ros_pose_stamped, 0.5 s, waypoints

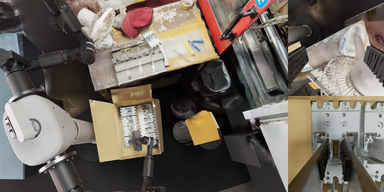R 318 -268 -249, -31 13 -94, 38 93 1, 18. L 341 501 292, -1 -2 -100, 65 76 -2, 80. Camera 413 -279 1342, 10 17 -98, 86 -51 0
right_pose: {position: {x: 0.3182, y: -0.2684, z: -0.2488}, orientation: {x: -0.189, y: -0.967, z: -0.037, w: 0.165}}
right_gripper: {position: 0.0177}
left_pose: {position: {x: 0.3413, y: 0.5006, z: 0.2915}, orientation: {x: 0.349, y: 0.937, z: -0.009, w: 0.000}}
left_gripper: {position: 0.0800}

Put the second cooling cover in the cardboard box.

right_pose: {position: {x: 0.3185, y: -0.2677, z: -0.2423}, orientation: {x: -0.189, y: -0.967, z: -0.038, w: 0.166}}
right_gripper: {position: 0.0327}
left_pose: {position: {x: 0.3411, y: 0.5005, z: 0.2916}, orientation: {x: 0.348, y: 0.937, z: -0.009, w: -0.001}}
